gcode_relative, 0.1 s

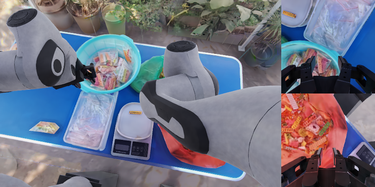R 332 -93 129, -31 -18 -93, -76 64 13, 23. L 405 276 169, 2 -14 -99, -44 89 -14, 48. Camera 145 9 793, 38 7 -92, 19 -98 0

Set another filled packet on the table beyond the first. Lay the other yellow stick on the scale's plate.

T1 G91 G1 X0.7 Y-8.6 Z-0.4 A-1.6 B0.9 C-2.5 S23.2
T2 G91 G1 X10.3 Y-10.2 Z0.7 A-0.4 B-0.3 C-3.8 S48.2
